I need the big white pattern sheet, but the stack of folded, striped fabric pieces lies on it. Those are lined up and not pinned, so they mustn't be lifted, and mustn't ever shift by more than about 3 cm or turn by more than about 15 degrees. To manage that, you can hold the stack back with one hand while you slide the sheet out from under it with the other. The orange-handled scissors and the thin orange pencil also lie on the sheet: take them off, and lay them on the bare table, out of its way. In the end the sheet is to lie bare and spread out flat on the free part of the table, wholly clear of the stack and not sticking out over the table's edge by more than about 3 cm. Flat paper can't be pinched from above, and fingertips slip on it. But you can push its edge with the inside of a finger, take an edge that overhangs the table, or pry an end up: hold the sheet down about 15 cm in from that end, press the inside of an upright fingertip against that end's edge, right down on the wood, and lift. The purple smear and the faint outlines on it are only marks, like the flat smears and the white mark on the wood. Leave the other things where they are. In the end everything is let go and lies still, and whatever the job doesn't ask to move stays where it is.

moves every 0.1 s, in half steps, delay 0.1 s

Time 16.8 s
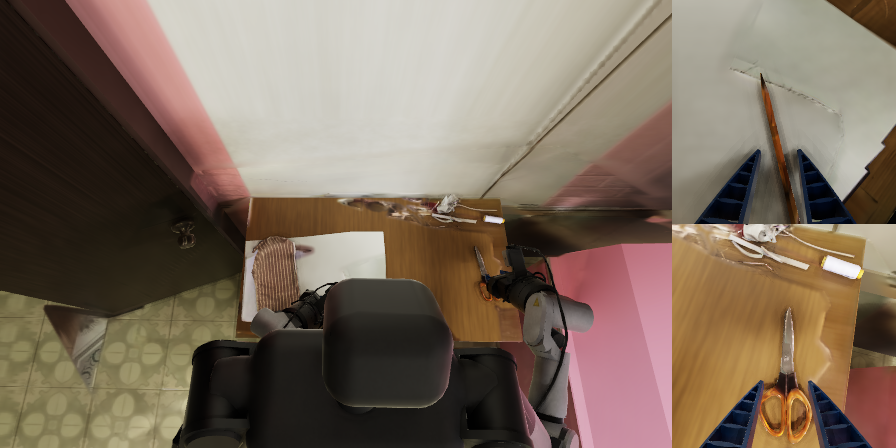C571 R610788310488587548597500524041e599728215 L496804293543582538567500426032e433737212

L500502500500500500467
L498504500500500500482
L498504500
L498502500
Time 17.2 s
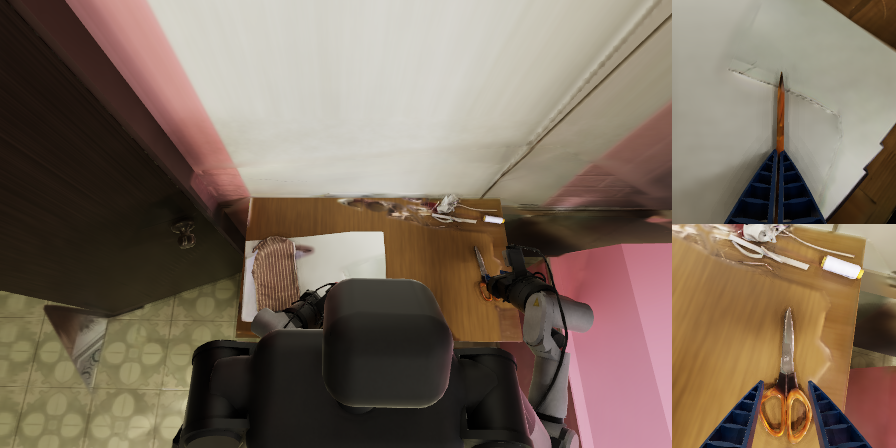C571 R610788310488587548597500524041e599728215 L496804293543582538567499426002e433737212

hold
L498484500
L498466500
L501432504
L499410504
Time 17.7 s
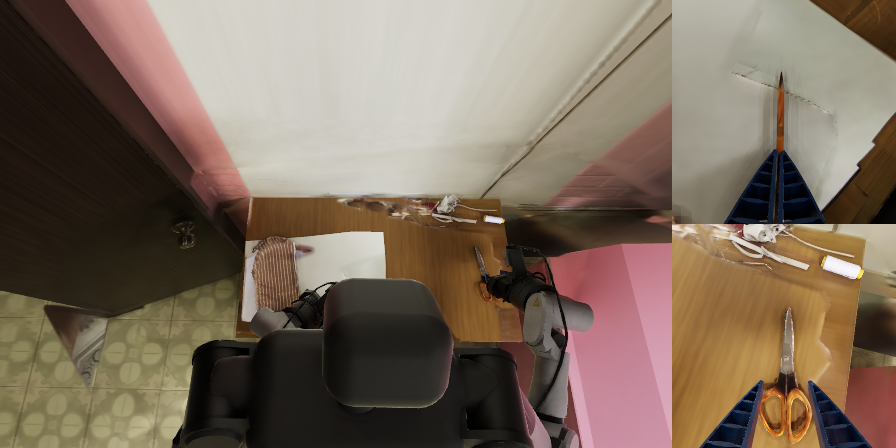C571 R610788310488587548597500524041e599728215 L496799292542583537567499426002e433737212

L501440506e487500508
L503478506e487500506
L502496502
L502496502
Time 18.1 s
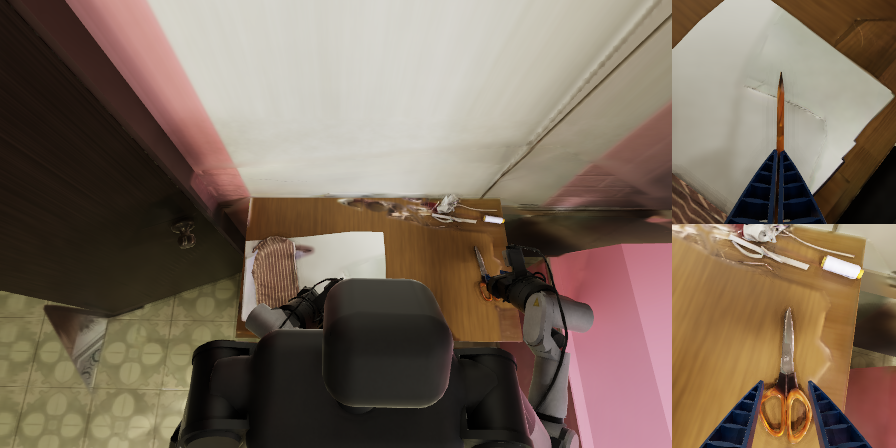C571 R610788310488587548597500524041e599728215 L495790293542582538567500426002e432738214

L502496502
L502496502
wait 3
L500498530504506501498
L498498561506512503498
L492500576509514505498
L494500547506508503498e473508556
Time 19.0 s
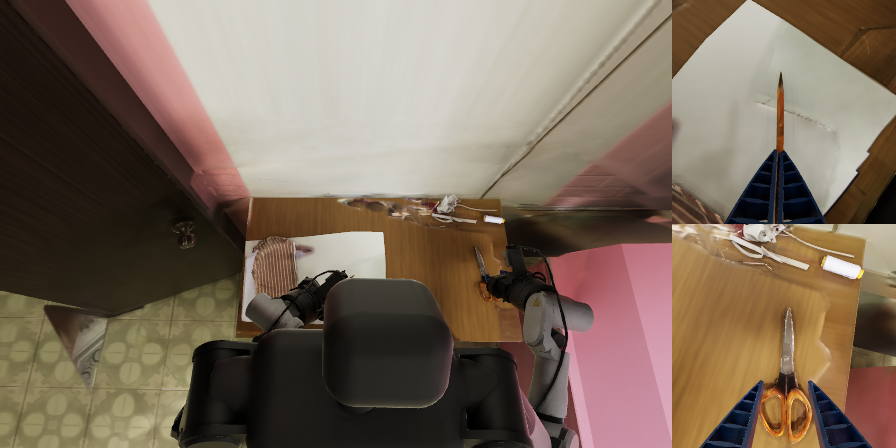C571 R610788310488587548597500524041e599728215 L496789300544581538563502422002e431740221

L494502545504508503498e471504558
L496504559507514505498
L492500578509514507498
L494500547504508503498
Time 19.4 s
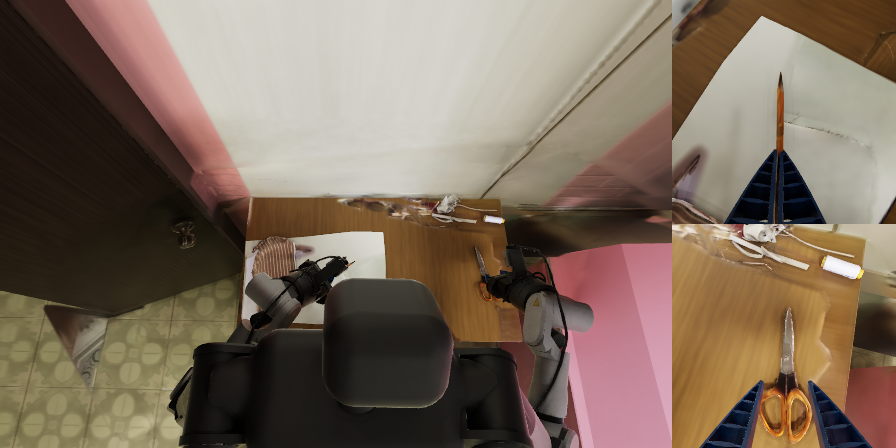C571 R610788310488587548597500524041e599728215 L496790312545581538556508417002e427741234

L494500545504508503498
L494504559506512503498
L492502578509512505498e484488575
L494504547504506503498e484490550
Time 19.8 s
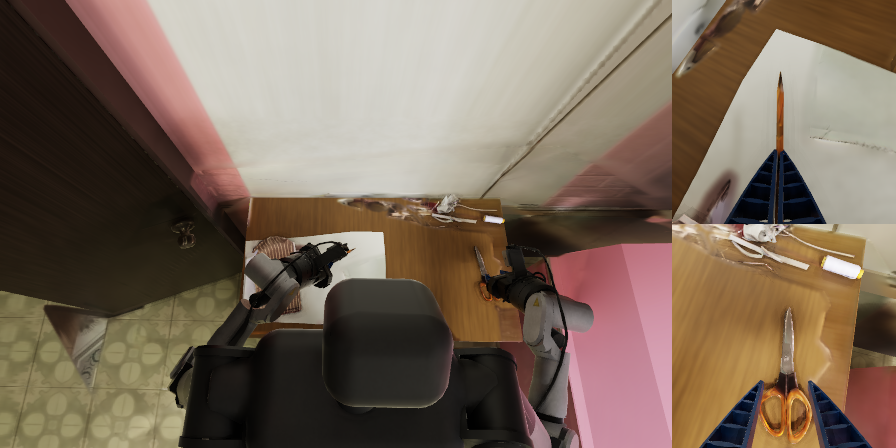C571 R610788310488587548597500524041e599728215 L495790323547580538549512414002e425741245

L496504545504508503498
L497510557506514503498
L492506576509514505498
L492504547504506503498
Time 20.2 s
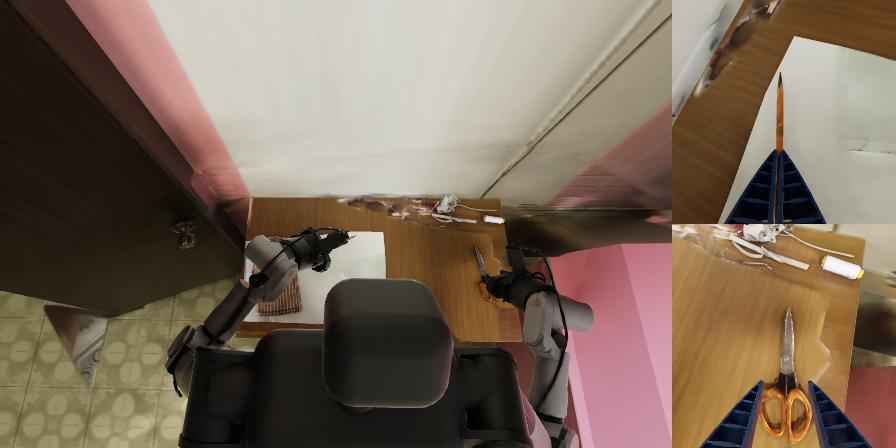C571 R610788310488587548597500524041e599728215 L495791334548579537541517410002e424739256

L494504547504506503498
L496512559505512505498
L496510573507514505498
L498506545504508501498
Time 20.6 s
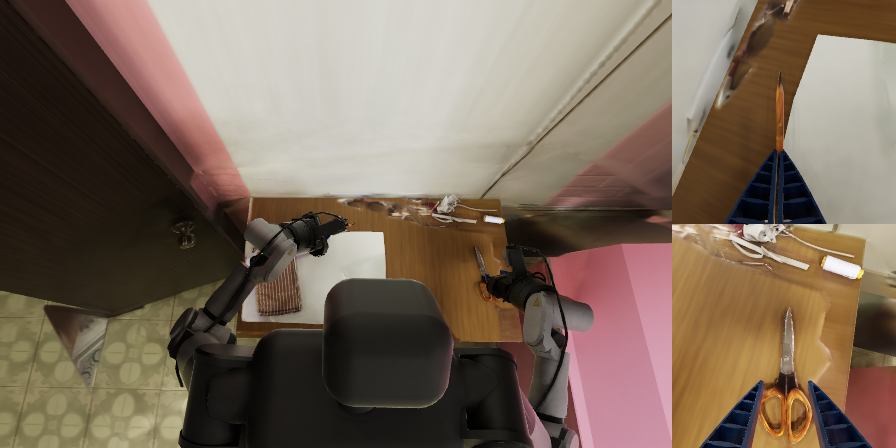C571 R610788310488587548597500524041e599728215 L494792346549579536533522408002e425736266

L498506545504506501498
L496512559506512503498
L496510573509514505498
L498506543504506503498
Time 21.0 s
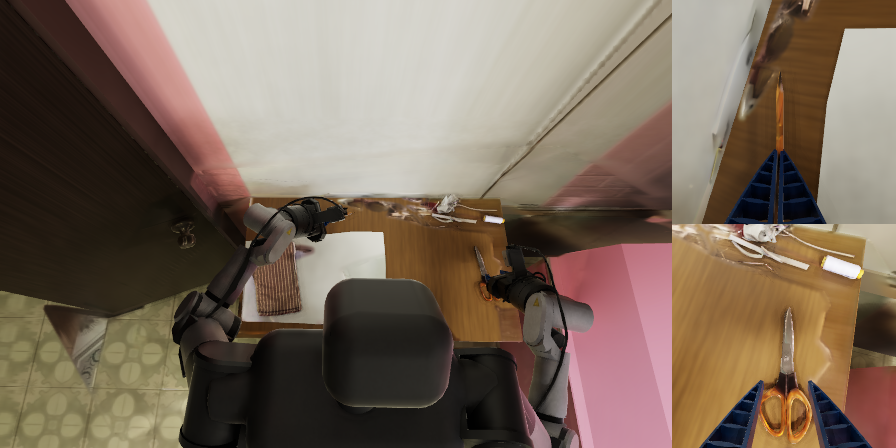C571 R610788310488587548597500524041e599728215 L493794357550578536525527407002e427733274

L502524512
L502552500
L499546496
L497528496
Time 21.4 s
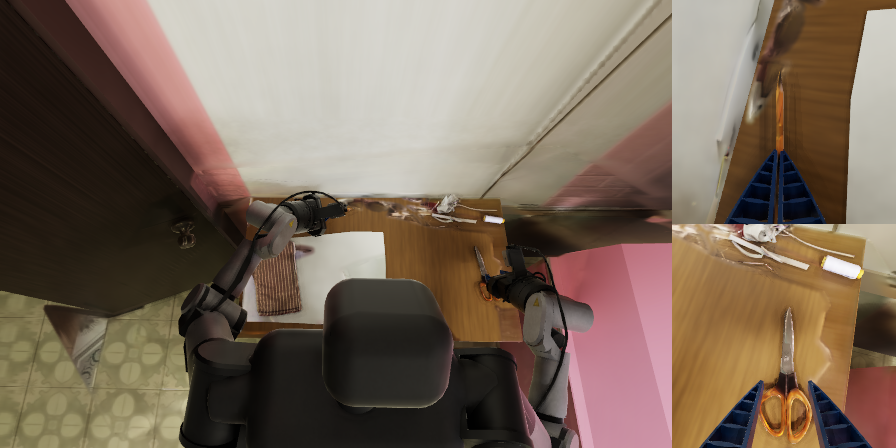C571 R610788310488587548597500524041e599728215 L493800361550578537523529407002e431732278

L500516498
L500512498
L500506498498500500524
L500504498498500500524
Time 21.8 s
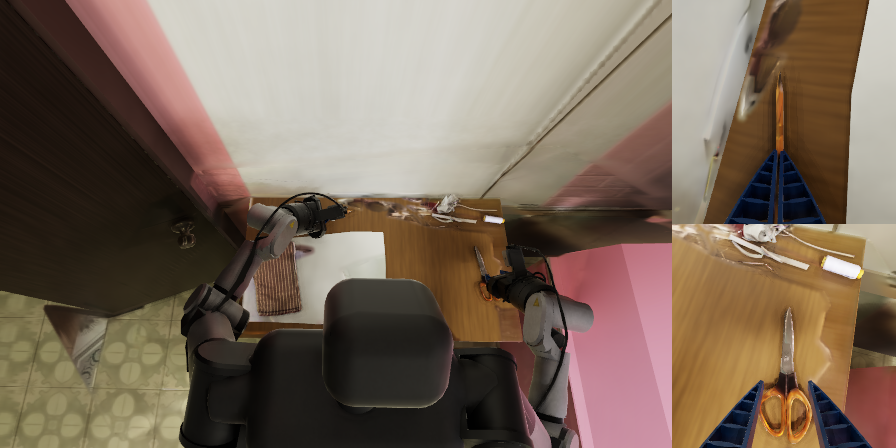C571 R610788310488587548597500524041e599728215 L493803361550578536523528407005e432733278

L500502500500500500516
hold
hold
hold
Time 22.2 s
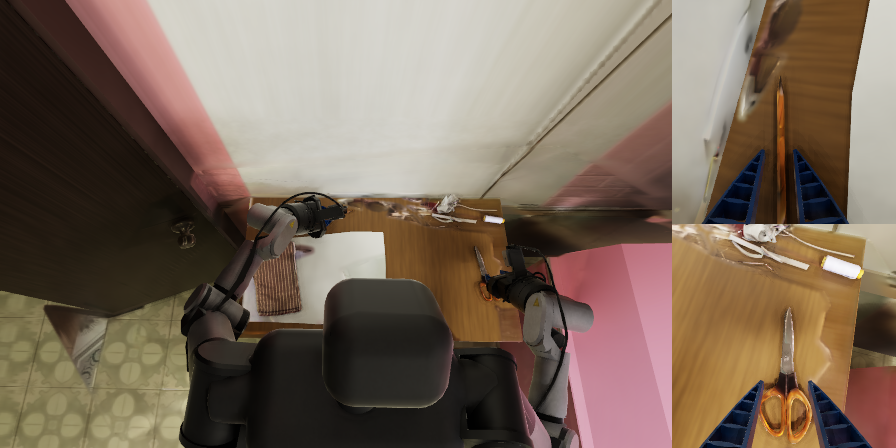C571 R610788310488587548597500524041e599728215 L493803361550578536523528407024e432733278

hold
L500484498
L500466500
L498426498500500500525
L497396490500500500525
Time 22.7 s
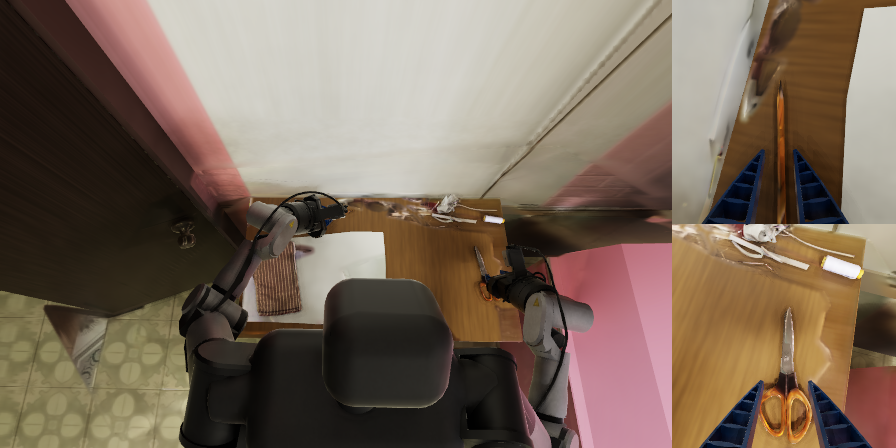C571 R610788310488587548597500524041e599728215 L493798360550579535524527407030e430732278

L500430498504502499513
L500480502
hold
hold
